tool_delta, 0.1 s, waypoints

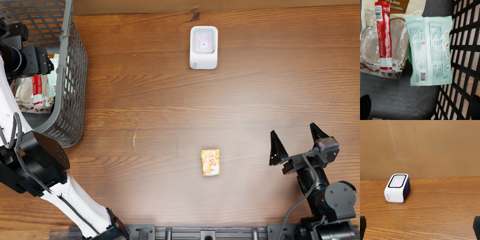R 235 712 218, -23 3 97, 96 16 22, 101. L -417 675 385, -5 95 31, 98 -1 18, 86. Camera 915, -5 94 33, 100 5 0

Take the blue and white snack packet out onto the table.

R500500500500500500500 L510503513494500500501
